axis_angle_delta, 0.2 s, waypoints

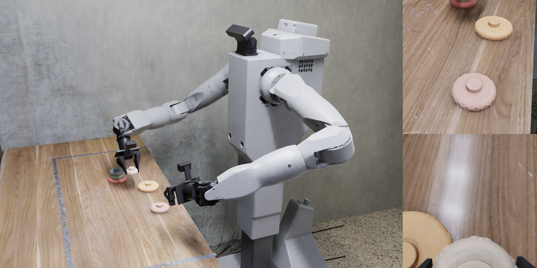R 612 -46 94, -4 67 -75, 100 5 -1, 51. L 537 318 157, 20 -92 -34, -98 -21 0, 89. Base. Camera 1016 1689 903, -36 -87 -34, -92 39 0

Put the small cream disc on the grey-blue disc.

right position: 1.8 -6.2 1.0; rotation: -0.75 0.29 -0.60 0.5; gripper: 1.0
left position: 0.0 -0.1 0.1; rotation: -0.63 -0.63 -0.45 0.1; gripper: 9.0
base: -0.1 0.0 0.0
